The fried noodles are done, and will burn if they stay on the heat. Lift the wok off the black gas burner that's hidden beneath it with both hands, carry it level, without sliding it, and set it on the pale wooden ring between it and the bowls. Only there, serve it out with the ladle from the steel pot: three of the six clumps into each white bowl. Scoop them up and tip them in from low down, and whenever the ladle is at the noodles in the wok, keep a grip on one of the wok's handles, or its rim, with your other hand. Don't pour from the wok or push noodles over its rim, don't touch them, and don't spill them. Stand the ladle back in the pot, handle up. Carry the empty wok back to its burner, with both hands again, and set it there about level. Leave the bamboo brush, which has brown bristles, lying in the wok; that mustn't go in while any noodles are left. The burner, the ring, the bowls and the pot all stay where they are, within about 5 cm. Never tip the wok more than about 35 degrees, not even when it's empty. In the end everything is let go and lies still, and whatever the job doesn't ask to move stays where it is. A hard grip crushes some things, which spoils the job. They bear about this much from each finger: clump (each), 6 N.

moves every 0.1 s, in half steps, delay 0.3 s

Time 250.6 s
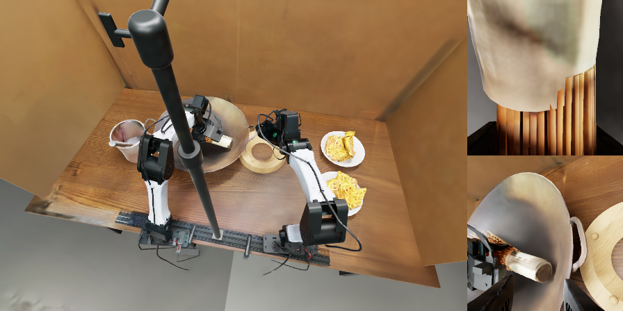C559 R526681388456556570577564498034 L466718406510595530468532411068

hold
L499488496
L498476492
L493446481
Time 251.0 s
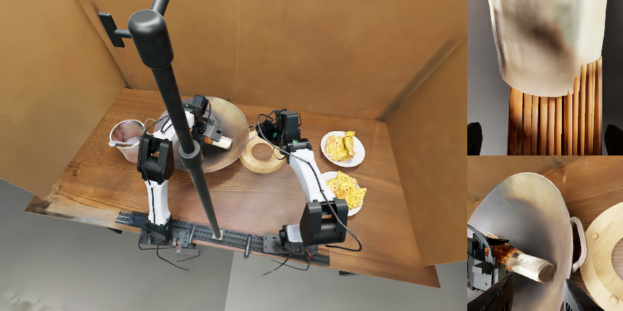C559 R526681388456556570577564498034 L466718406510595531468532411079

L493414477
L491376471510500498500
L490350467516500496500
L486344458518500496500
L484350450516500496500
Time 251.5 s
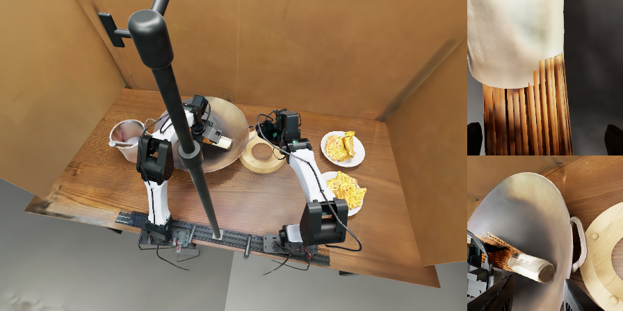C559 R526681388456556570577564498034 L464715401508597524468525409079

L483362446512500497500
L484370448512500497500
L489396463512500497500
L492418473512500497500
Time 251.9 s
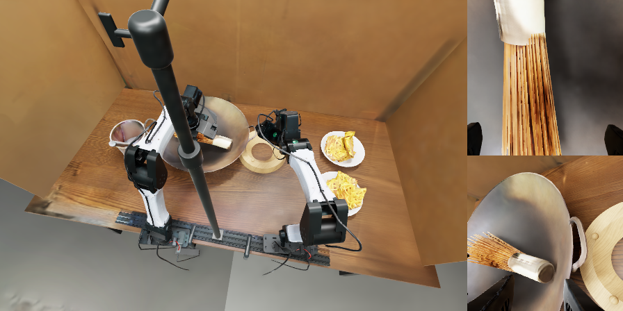C559 R526681388456556570577564498034 L462694392508596526468528409079

L496448484508500498500
L498466490506500499500
L499474494508500498500
L499478494506500499500
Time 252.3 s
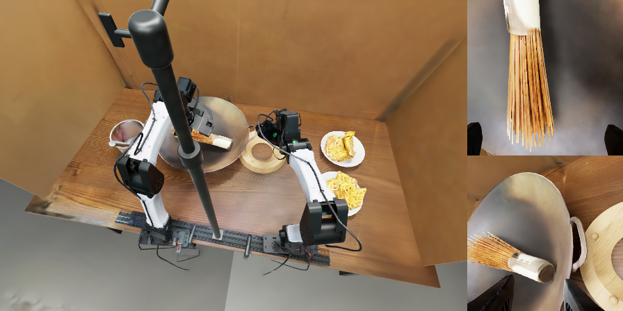C559 R526681388456556570577564498034 L460681386509596528468530410079

L499478494506500499500
L499480494
L499484496
L500490498
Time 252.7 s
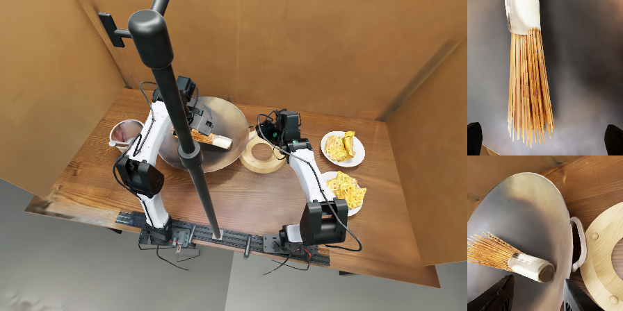C559 R526681388456556570577564498034 L459679386509595529468530410079

L500496500
hold
hold
hold
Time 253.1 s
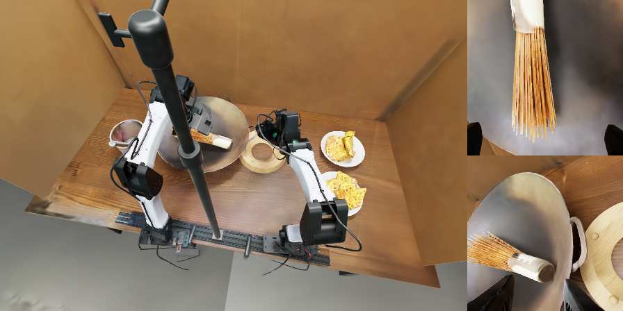C559 R526681388456556570577564498034 L459677385510594531469533411079

hold
hold
hold
hold
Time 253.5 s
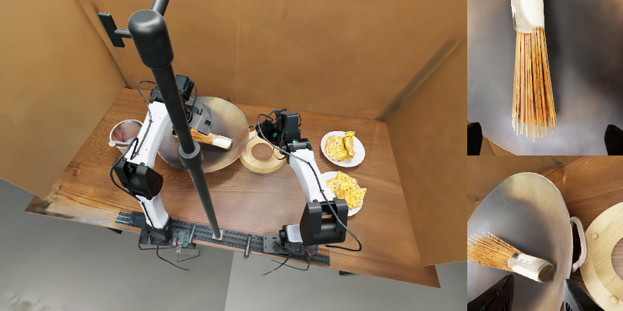C559 R526681388456556570577564498034 L459677385510594531469533411079

hold
hold
hold
hold
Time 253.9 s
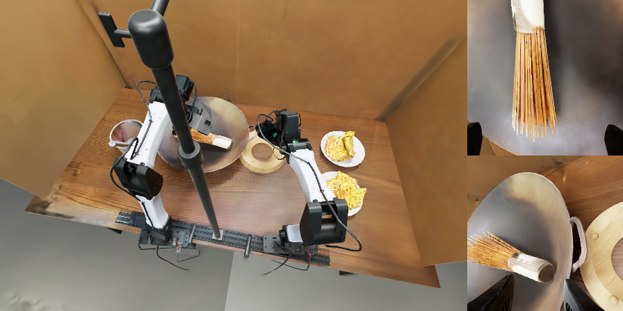C559 R526681388456556570577564498034 L459677385510594531469533411079

hold
hold
hold
hold
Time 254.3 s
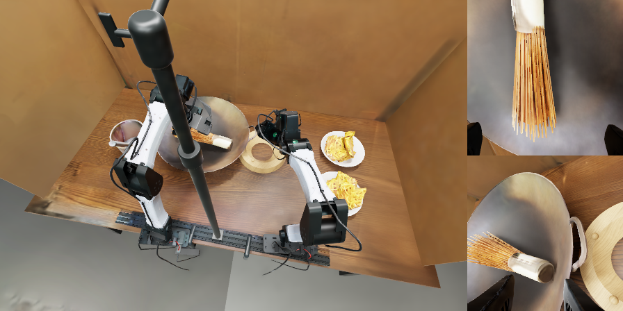C559 R526681388456556570577564498034 L459677385510594531469533411079

done
